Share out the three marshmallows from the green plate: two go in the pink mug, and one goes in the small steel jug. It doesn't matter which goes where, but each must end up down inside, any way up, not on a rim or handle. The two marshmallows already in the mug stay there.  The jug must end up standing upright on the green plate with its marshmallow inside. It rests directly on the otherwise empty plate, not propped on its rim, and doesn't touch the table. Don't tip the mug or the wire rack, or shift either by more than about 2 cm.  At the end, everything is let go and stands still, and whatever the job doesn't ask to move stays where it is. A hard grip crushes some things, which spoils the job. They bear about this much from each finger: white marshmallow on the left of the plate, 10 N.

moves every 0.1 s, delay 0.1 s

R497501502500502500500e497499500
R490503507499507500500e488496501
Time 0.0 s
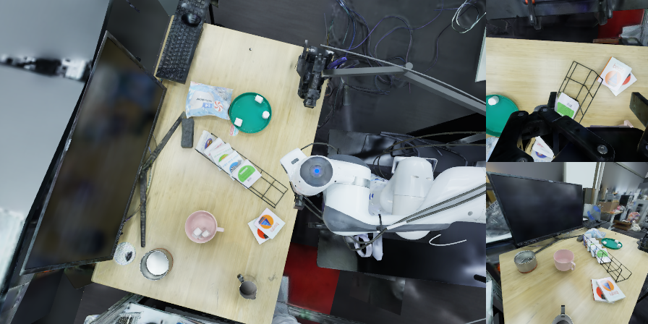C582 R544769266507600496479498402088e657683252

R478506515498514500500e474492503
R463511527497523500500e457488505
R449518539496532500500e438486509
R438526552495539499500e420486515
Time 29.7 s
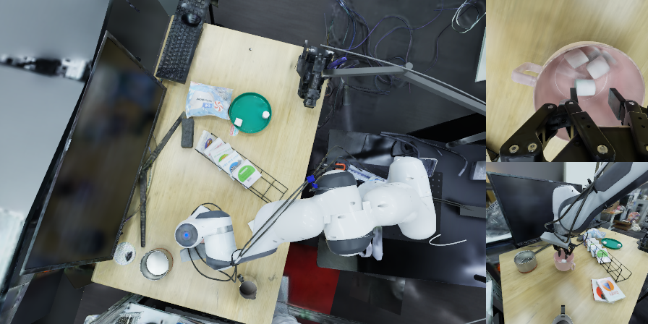C582 R455833230498600500401498486044e563716247

R515426514
R517433515
R516457511499499497500
R514478507499498497500
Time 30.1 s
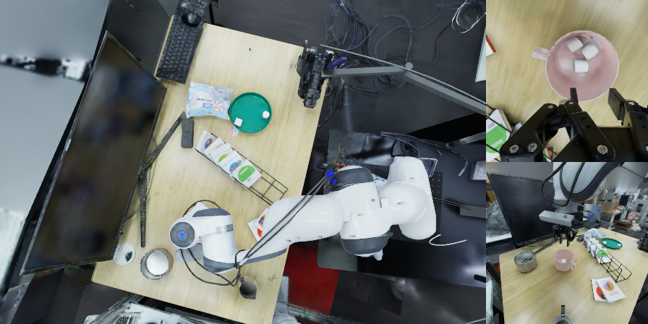C582 R456812234498600501401498487044e569707248

R511495503499497497500
R509502501499497497500
R507502501499497497500
R505500500499497498500
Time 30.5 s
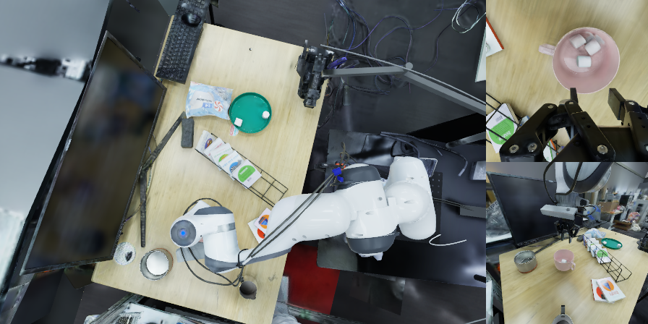C582 R458808235498600501401498487044e572704249

R504499500499498498500
R503498500
R502498499
R501497498
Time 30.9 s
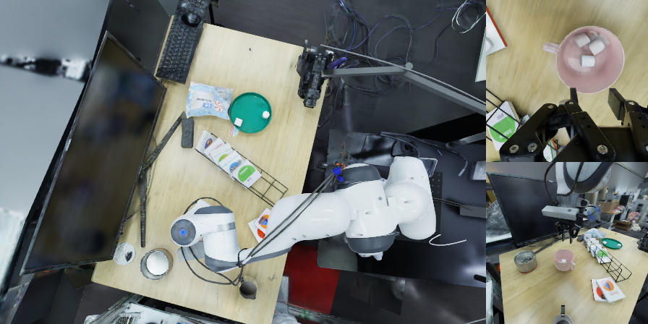C582 R459809236500600502401500485044e572704249

R500497497
R500498497
R499499498
hold
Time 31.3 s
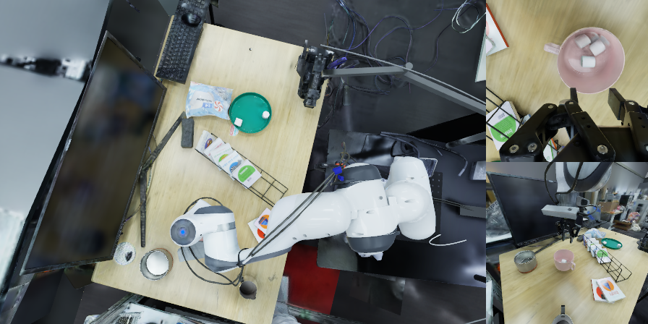C582 R459808235500600501401500485044e572704249

hold
hold
hold
hold
hold
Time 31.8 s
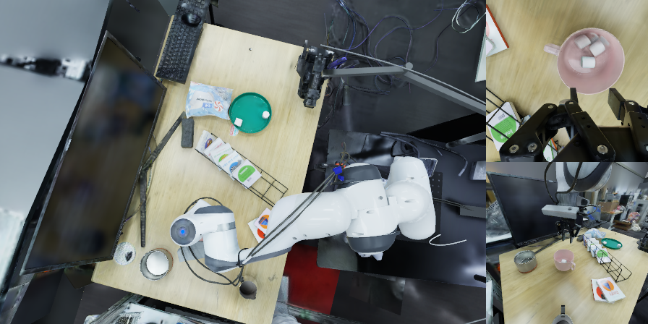C582 R459808235500600501401500485044e572704249

R499503513500502500500e499501505
R499509550500507500500e499500517
R504517601500515500500e500498534
R516527654500523500500e503497552
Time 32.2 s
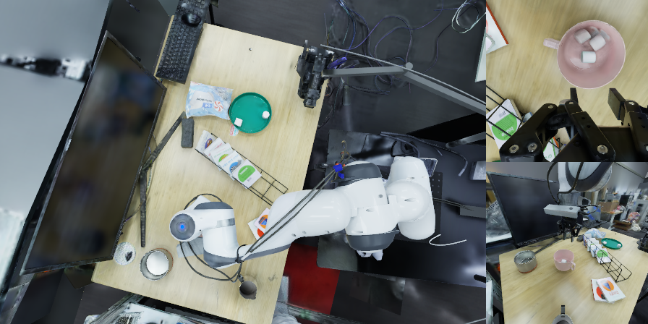C582 R459808242501600501401501489044e572704252

R516524625500518501500e504497542
R531527641500522502500e510495548
R550529649500525502500e516494551
R542523608500519502500e515494536
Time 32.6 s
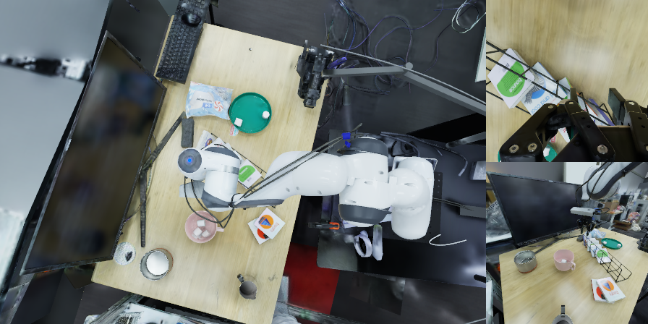C582 R465815288502600500401502513044e573704267

R559524619500521502500e521493540
R569522614501522503500e525492538
R575521607502522502500e527491535
R564515580501517502500e524491526
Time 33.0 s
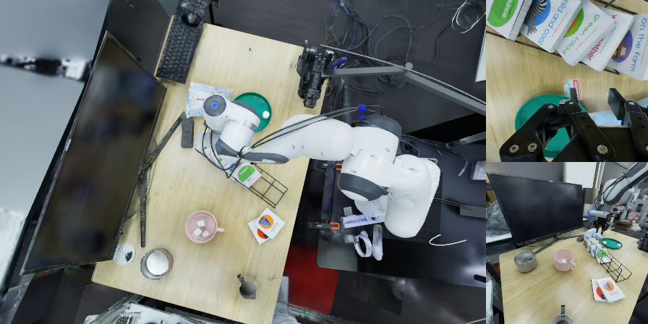C582 R483823328502600499407502536044e577704281

R539507541501510502500e516491512
R515501509502504502500
R500498492502500502500
R497497488502500502500
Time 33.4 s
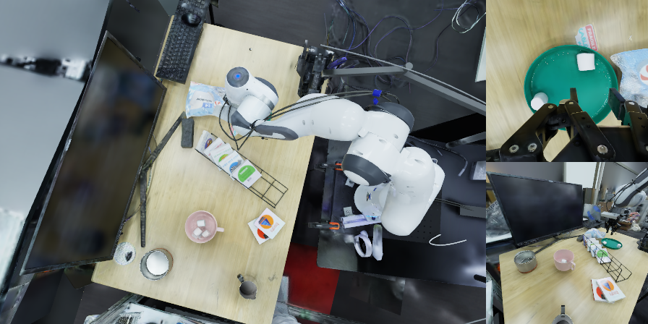C582 R497826345502600498412503547044e582703288

R499498492
R501499496
R503500498
R503500499
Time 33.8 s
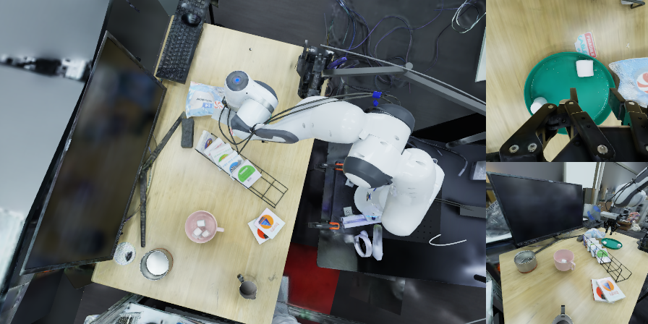C582 R495826343501600499411501546044e582702287

R502500500
hold
hold
hold
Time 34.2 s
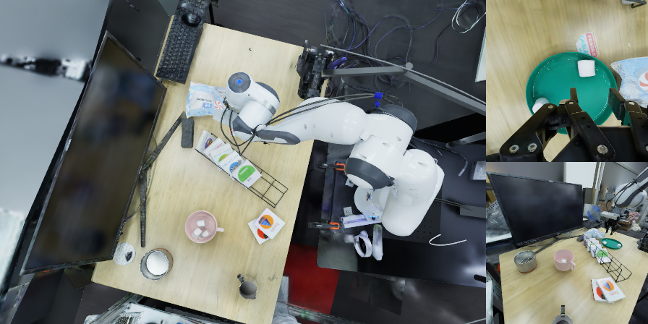C582 R496826343500600500412500547044e583701287

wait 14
R498509503
R497518504
R496531505
R495541506
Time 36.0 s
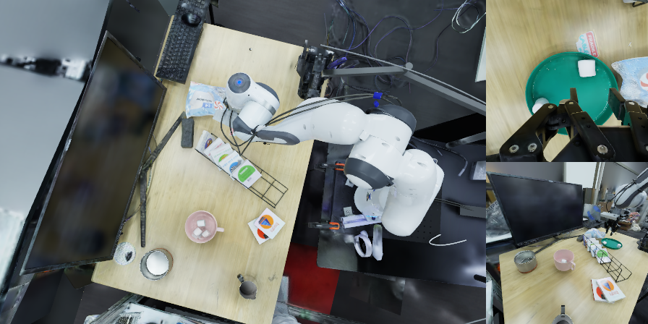C582 R496828343500600500412500547044e582702287

R495543506
R495540505
R495532504
R495525503
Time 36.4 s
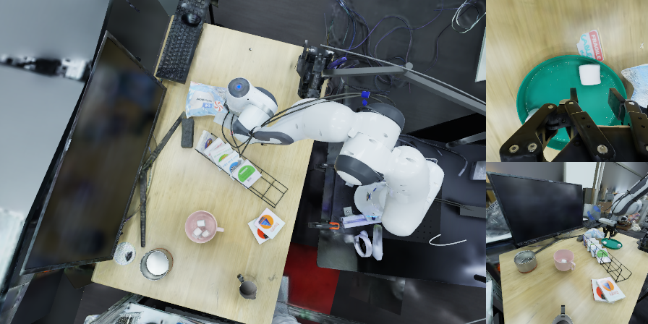C582 R496839343501600500412501547044e578707289

R496519503
R496517502
R496512502
R497511501
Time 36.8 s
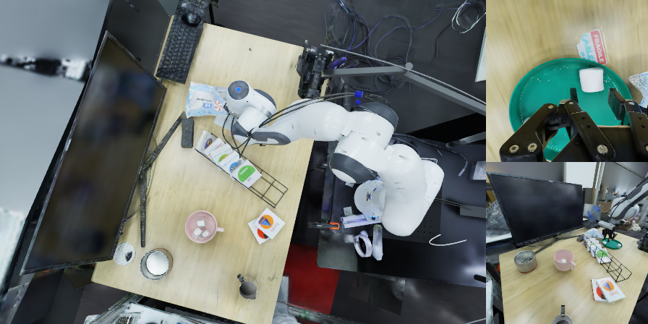C582 R496845343501600500412501547044e576710291

R497511500
R498511500
R498512498
R497511496
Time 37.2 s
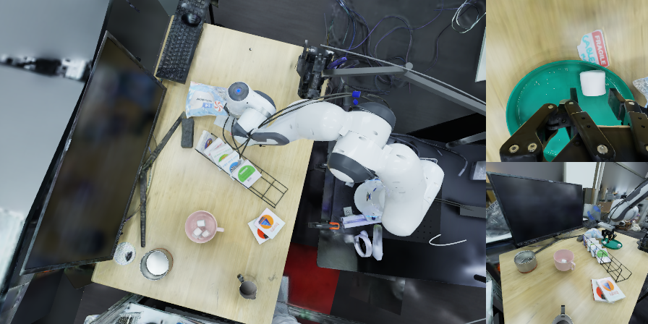C582 R496847343501600500412501547044e575712291

R497510495
R498508496
R498506498
R499504500
